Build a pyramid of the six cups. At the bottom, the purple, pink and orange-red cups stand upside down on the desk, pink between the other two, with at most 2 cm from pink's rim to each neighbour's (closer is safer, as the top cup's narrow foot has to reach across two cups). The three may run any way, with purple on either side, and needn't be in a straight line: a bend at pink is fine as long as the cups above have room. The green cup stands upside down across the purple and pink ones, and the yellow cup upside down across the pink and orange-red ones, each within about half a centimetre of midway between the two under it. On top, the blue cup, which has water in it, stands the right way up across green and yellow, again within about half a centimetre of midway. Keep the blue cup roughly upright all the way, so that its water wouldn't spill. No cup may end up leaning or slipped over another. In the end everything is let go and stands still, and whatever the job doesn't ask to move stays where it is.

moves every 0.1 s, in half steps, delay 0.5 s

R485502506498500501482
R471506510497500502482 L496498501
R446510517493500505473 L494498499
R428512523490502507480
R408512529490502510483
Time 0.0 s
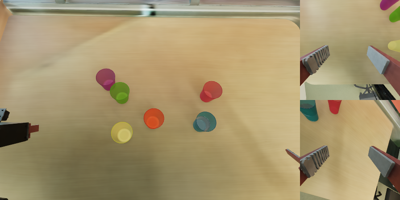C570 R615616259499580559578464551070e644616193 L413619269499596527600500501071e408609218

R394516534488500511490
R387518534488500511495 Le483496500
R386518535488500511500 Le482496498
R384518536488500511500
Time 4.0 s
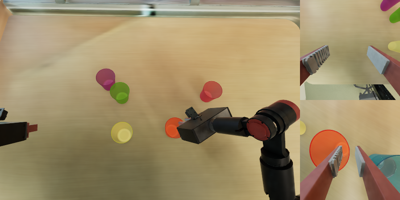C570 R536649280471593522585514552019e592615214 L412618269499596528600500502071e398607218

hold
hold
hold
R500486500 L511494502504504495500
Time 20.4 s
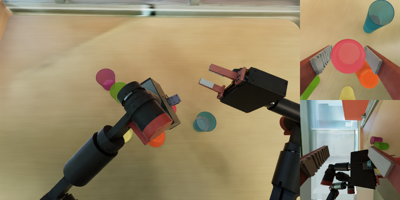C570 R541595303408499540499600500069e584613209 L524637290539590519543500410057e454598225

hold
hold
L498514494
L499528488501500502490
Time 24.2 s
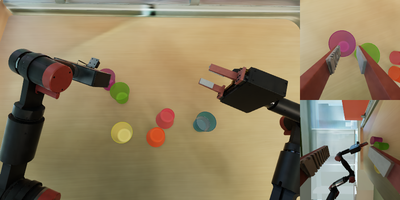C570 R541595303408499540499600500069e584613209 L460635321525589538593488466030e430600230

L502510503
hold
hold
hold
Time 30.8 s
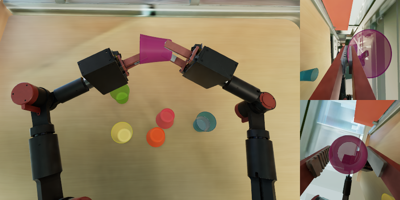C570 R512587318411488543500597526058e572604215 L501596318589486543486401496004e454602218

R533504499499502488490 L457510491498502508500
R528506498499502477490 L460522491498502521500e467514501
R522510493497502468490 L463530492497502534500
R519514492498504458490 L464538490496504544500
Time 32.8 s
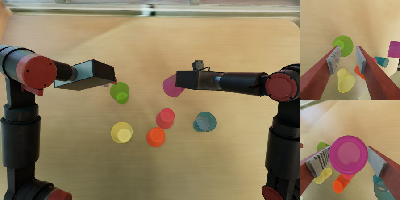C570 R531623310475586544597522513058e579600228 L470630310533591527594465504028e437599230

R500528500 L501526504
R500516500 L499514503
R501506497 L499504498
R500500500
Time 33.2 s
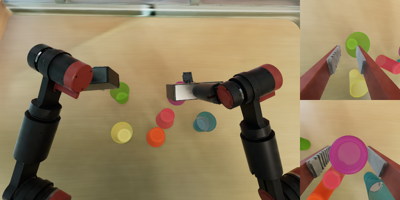C570 R533635309494590543599502511058e577599227 L466636309516596524599483503028e438598232

hold
hold
R498510494 L499508503
R498520489503500501490 L499516503501500502500
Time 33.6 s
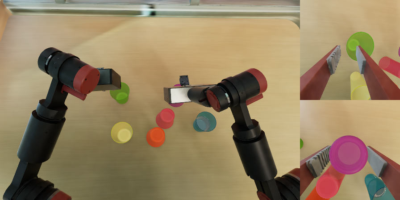C570 R532640309496590543599499511058e577600226 L467639310514596524599485503028e438598231

R498528489 L499526503
R498530489 L501534504499500503500
R498526494 L501532502
R499524496 L501528502
R499520498 L502522503500500500489
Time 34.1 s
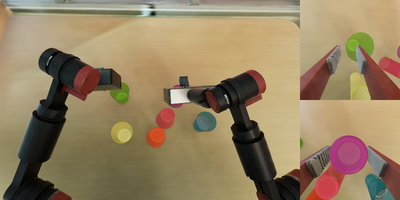C570 R532641308496590543599500511058e577601226 L467640310514596525599485503028e438598231

R499516498 L499518503500500500489
R499510498 L498514501500500500495
R500508500 L500510500
R500504500500498500514 L500504500500500500481
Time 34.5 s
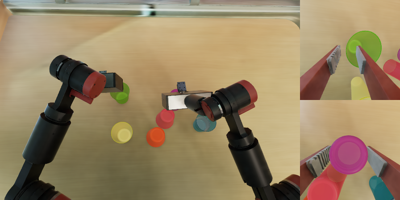C570 R531646307495590544599500511058e577604222 L467646311513596525599486502028e438600230

R500500500500498500513 L500502500500500500482
R500500500500500500509 L500500500500500500491
hold
hold
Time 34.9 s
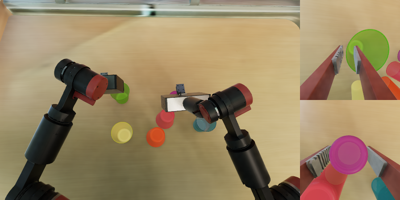C570 R531649306495590544599500511058e577605221 L467650311513596525599486503019e438600229

hold
R500482500 L500484500
R500464500 L500466500
R500444500501500504500 L504448499499500496498
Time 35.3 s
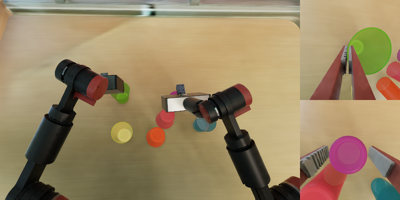C570 R531650306496590544599499511070e578605221 L467650311513596525599486503003e438600229

R500428500501498509500 L510434500500500490498
R494406502505494525500 L522418497499498474498
R491392504508492540500 L533406495496496459498
R493396505510490546500 L537404494493494451499
R491402501508488550500 L542404493494494448499
R488408501509490552500 L542412493495494447498
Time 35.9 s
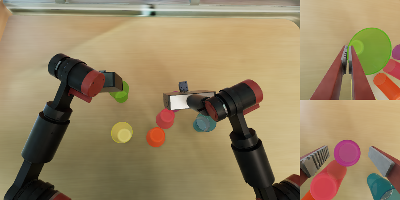C570 R532641306494590544599501512070e578604223 L467643311514596525599485503003e438599231

R489414502509490552500 L542420493495494447499
R491428501509488552500 L542434491495496447499
R491436501509488552500 L540442492495496447498
R490448500509488552500 L540452492494494448499
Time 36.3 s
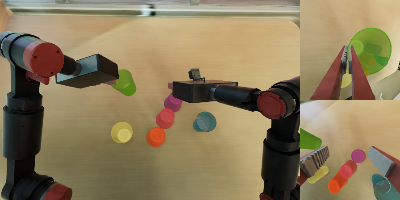C570 R528615307459577548591535522070e581605223 L475620309547586522587451508003e440595233

R491456501509490552500 L540460492494494448499
R491470501506490552500 L539474490495494447499
R491478501506488552500 L539484490495494447499
R493482500508490550500 L538490491495496450499
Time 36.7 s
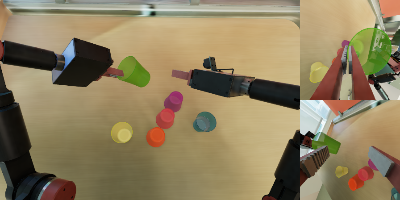C570 R526600307432555548572562532069e584608220 L483606308573565522564424512003e443594233

R493484500507490549500 L536492492494496453499
R493488500506490540500 L528492495494496460499
R496490501505492533500 L523494494496496466499
R497492499503496522500 L517496496497496478499
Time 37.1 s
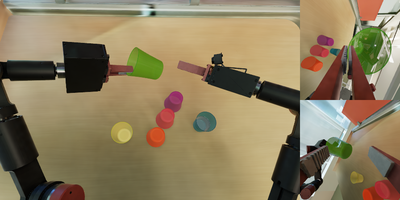C570 R524590307411515543535583544069e583611213 L493598306593528525523405519003e449598226

R497496499500498514500 L511498498498498487499e498512487
R497498499500498507500 L506498498500500493499e492512491
hold
hold
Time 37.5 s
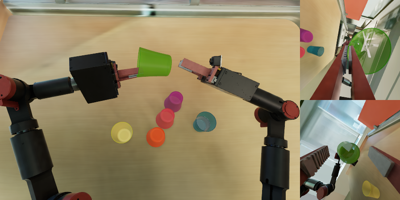C570 R523588307408488537509587549069e581611211 L499597305596502526496402522003e453601221

hold
hold
R491498501500502500500
R483496500500506500500
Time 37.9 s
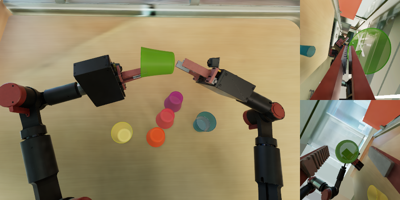C570 R522588307409479535499587550069e579611211 L501596304596492528486404523003e454602218

R473496499
R466498499
R470498499
R476500500
R483500500 Le488510496
R487500499 Le487510495
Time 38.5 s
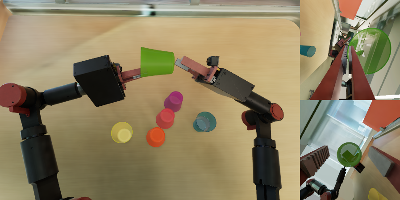C570 R520586308410478538500587550069e577610210 L501596304596492528486404523003e454602218

R494500499500500500460
R500500500500500500460
R500500500500500500460
R500500500500500500460
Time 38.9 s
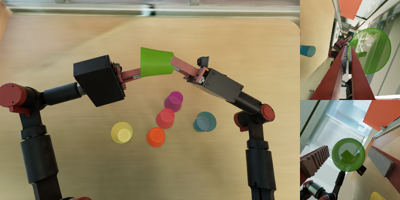C570 R515586307410478538500587550069e575610209 L501596304596492528486404523003e454602218

R500500500500500500460
R500500500500500500460
L500500500500500500527
L500498500500500500527
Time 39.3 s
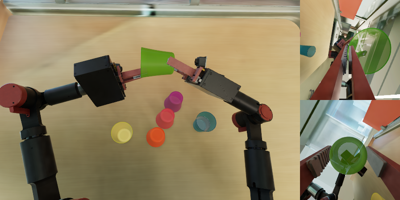C570 R514587308410479538500587550057e574609209 L501596304596492527486404523003e453603218

R514500500 L482498498500500500518
R532500500 L465500495500500500506
R532504497501500494490 L460506491502502506500
R527508496499500488490 L458510488504502509500
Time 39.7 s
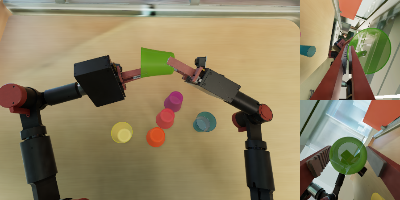C570 R514587308410479538501587550057e574609209 L501596304596492527486404523007e452604218

R522514493499500477490 L462520480506504523500
R518522488501500466490 L466530472508506533500
R518528483502500457490 L469538465512508543500
R516534481502500450490 L470544463514508549500
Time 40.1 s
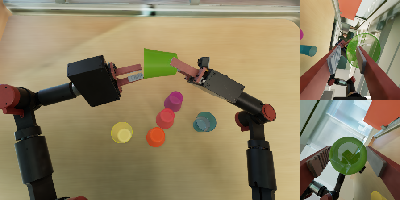C570 R518586307410479538501586550057e576610209 L495596303596494527488403522029e449605218

R514534481503500447490 L473544460513508551500
R514532481503498447490 L474546459513510551500
R512532482501498448490 L475544464515510550500
R512532482503500447490 L477546463513508551500
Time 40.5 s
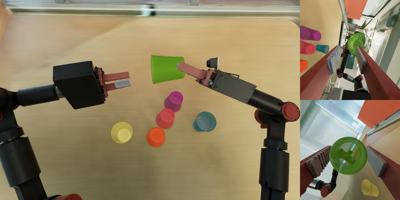C570 R521590305407498538518585550057e581612210 L488601299596510524506402516029e444607218

R512532482503500447490 L478546461513508551500
R512532482502500446490 L478544461513510551500
R511534480502498446490 L477544463515510553500
R511532480503498447490 L477546463515510553500
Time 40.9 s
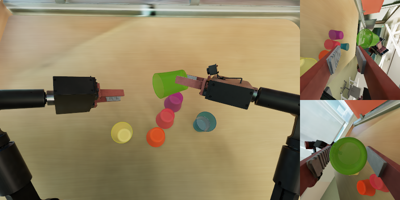C570 R524598300413534536549571550057e587612214 L482610291587544521544411505029e440609217

R512532482502500450490 L477546463512508550500
R510530483500500451490 L478546464514508549500
R507528485501498458490 L481542469512508543500
R507524488502498467490 L485538474509506535500
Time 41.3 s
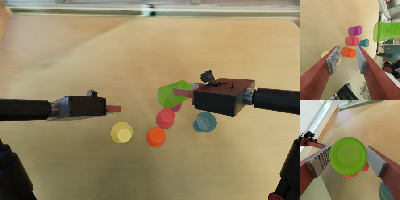C570 R527607295437569536575541551057e588607223 L477621281561576523579439490029e437612214

R506524491501500477490 L489532484507504524500
R504522495501500484490 L493526490503504515500
R501524497500500493490 L498526497500502507500
R499524498 L499526503
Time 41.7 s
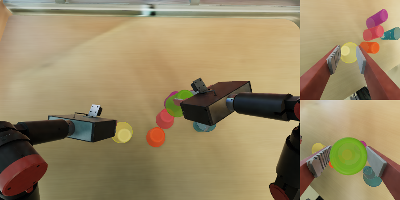C570 R529613292463585537584514552057e587603229 L473630275535589528593469481029e434616210

R500514500 L501514502
hold
hold
hold
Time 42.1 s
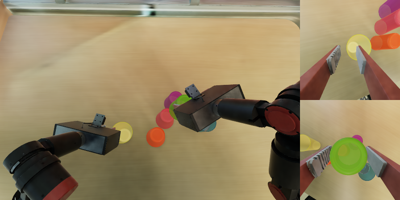C570 R530618290477590537585500553057e585601230 L471636271521593530596486477029e431618207

R493504512 L501508502
R485508525 L502516503
R483514529 L502526503
R482516530 L502532503
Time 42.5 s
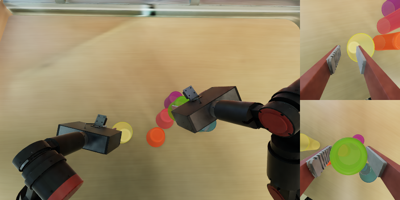C570 R530620290477590537585500553057e585602229 L471639272521593530596486477029e430619205

R488520521 L502530503501500502500
R493524512503500501490 L502528503
R498522504 L502524503500500500489
R500520500 L501518502500500500489
R500514500 L501512502500500500495
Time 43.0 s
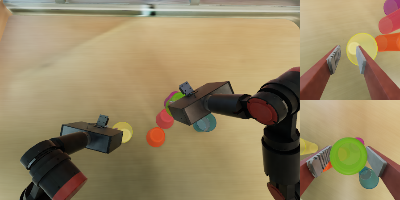C570 R527623295477590537585501552057e584601230 L472643272521593530596486477029e430619204

R500510500 L501508502
R500504500500500500514 L500504500500500500481
R501500502500500500514e491502494 L500502500500500500481
R500500500500500500510e491502494 L500500500500500500491
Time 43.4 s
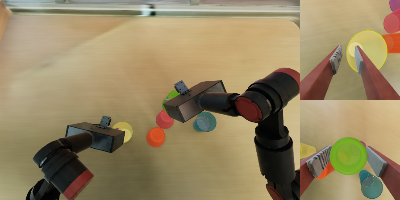C570 R525627297476589538585500552057e584601229 L472649273520593531596487477022e428621202

hold
hold
hold
R500484500 L500484500
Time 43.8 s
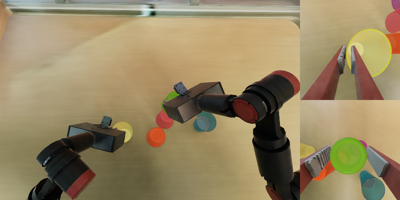C570 R526629298477590538585499552069e584602228 L472650273520593531596487477004e428621201

R500466500 L500466500
R498446501499498503500 L504448502501500494498
R498430501500498507500 L507434507502502489498
R497412502506494523500 L519414516505504475498
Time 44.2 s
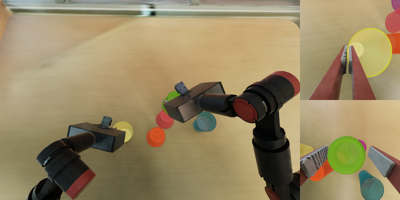C570 R526629298477590538585499552069e583602228 L472650273520593531596487477004e428621201

R496400501509488538500 L527398525507506461498
R496404498509486545500 L533392531508508456498
R497412499510486549500e507516485 L535392534508508451498
R496422501510484549500e504520478 L535398534508508448498
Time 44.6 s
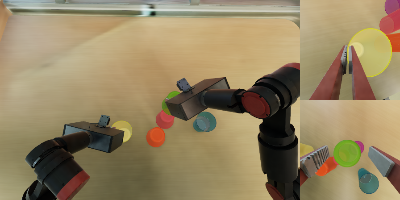C570 R526619298475589538585501553069e583599231 L472641273524592531596483476003e430619205

R496428501510484549500 L535406534508508448498
R497438499510486549500 L534416532508508448498
R497448499508486548500 L534424532510508447498
R497462499508484548500 L534438532508508448498
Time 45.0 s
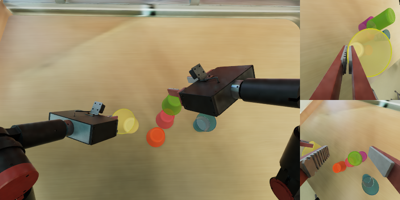C570 R524599297448576539576521561069e585599232 L478621279550580533586459471003e433616210

R499470498510484549500 L534446532508508448498
R499484498508486550500 L531458532508508448498
R497492499508486550500 L531468532508508448498
R499496498507486546500 L530474530507508449498
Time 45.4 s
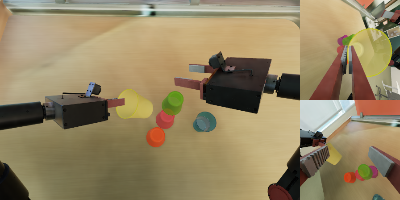C570 R523584297419547536556541572069e586604226 L486602286579552533562431462003e437613213

R499498498506486544500 L529476528506508452498
R497498499506488537500 L524480525504508461498
R499498498503490529500 L518482519503506469498
R499500498502492521500 L512488514502504479498
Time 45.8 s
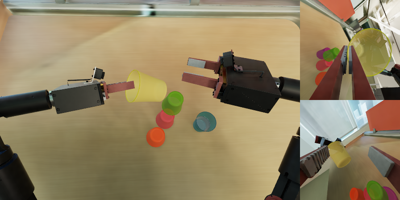C570 R523578297404511528529550582069e585609219 L493591293594515530528416453003e441612212

R500502500502496513500 L508492509501502484498
R500500500502498506500 L505496504502500492498
hold
hold
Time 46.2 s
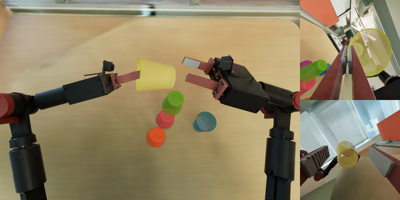C570 R523578297404478517503551586069e583609216 L500587299595480524495415448003e444610214

hold
hold
R492506498499502503500
R482510495499504506500
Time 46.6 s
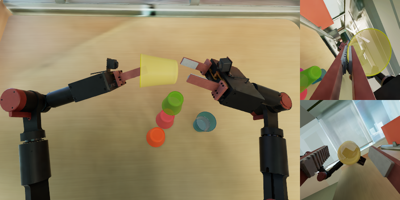C570 R523577297405472514498550587069e582609217 L501586300594474523489415448003e444609215

R472508495
R464504498499502503500
R467502498
R474500498
R483500500
R487500499
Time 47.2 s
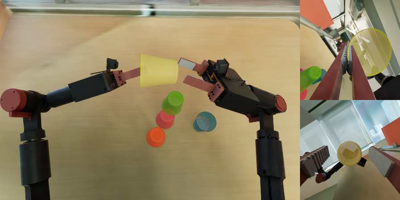C570 R520578296406469516499549587069e581609215 L501586300594474523489416448003e444609215

R493500500500500500460
R498500501500500500460
R500500500500500500460
R500500500500500500460
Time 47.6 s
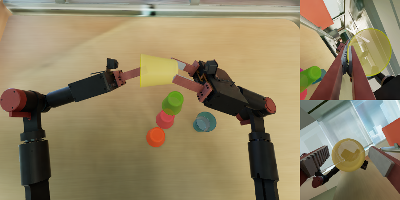C570 R515578296407468517499550587069e577608214 L501586300594474523489416448003e444609215

R500500500500500500460
R500500500500500500460
L500500500500500500526
L499502498500500500526
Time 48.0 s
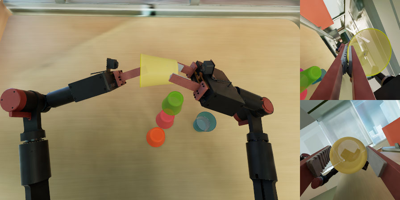C570 R513578296407468517499550587057e577608214 L501586300594474523489415448003e444609215

R516500499 L486504497500500500517
R532502500 L473504496500500500505
R532502497501500494490 L465506495501500502500
R530502494500500490490 L459508494502502503500
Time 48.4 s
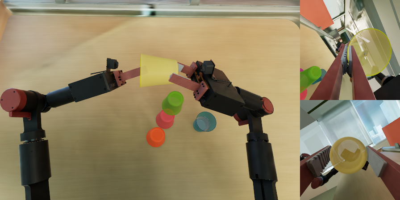C570 R513578296407468517499550587057e577608214 L501586300594474523489416448007e444609215

R519502489500500478490 L463512492510504510500
R513502484501500466490 L469516490514506517500
R507502478502498457490 L474518486520510522518
R503502476502500450490 L475522485526512528518
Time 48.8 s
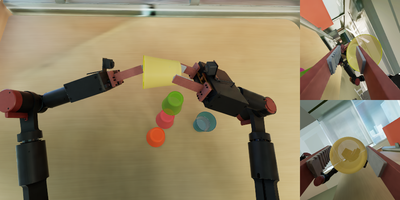C570 R516578296406469516499550587057e578609214 L497586300594473523489416447028e442609215

R501504473503500447490 L475524485529512531526
R498510472503500447490 L478524486530512533518
R499518474503500447490 L480524485531512532516
R502526474503498447490 L483526485531514532507
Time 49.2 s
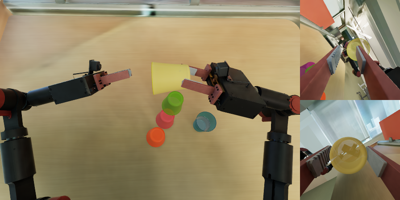C570 R521579292402492516510549586057e583610216 L489589298597482516496421439037e434609218

R500536476503498447490 L483526485530514533500
R499546474503500447490 L484524484530512533500
R501556473501500448490 L485526486530512533500
R501564473501500448490 L485526486530514533500
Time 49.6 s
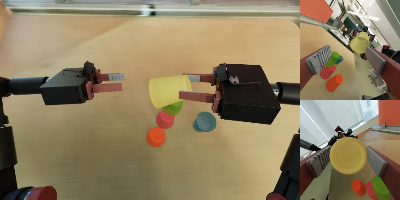C570 R520581286405527516526542587057e587607222 L485594295600501506505435424066e426606223

R502572474503500447490 L484524487530514533500
R501578473501498448490 L484524487531514532500
R501572477501498456490 L485524486528512530500
R501566480502500460490 L487522487524510527500
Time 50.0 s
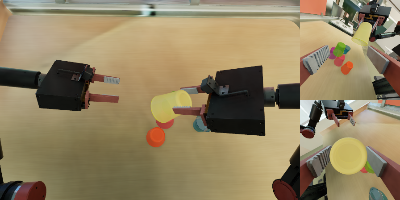C570 R520591280423562515540528587057e588602230 L482599291597525499510457410070e420603227

R500556486501500473490 L489518491520508522500
R499546488502500482490 L490514492517506518500
R499536496500500490490e486512480 L492510496512506511500
R499528498e491516480 L495508496507504507500
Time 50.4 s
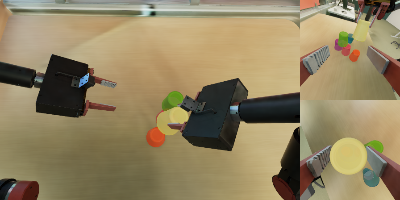C570 R521609274456588516547508588057e586598233 L479605288586551498507484401070e416602229

R499516498 L496504498503500505500
R500504500
hold
hold
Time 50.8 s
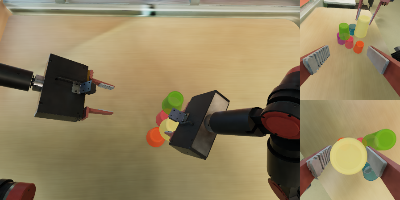C570 R521619272471594517548499588057e583598232 L477607286579562502503499400070e414601229

R492504510
R483508521503500501490
R478510525
R476514526
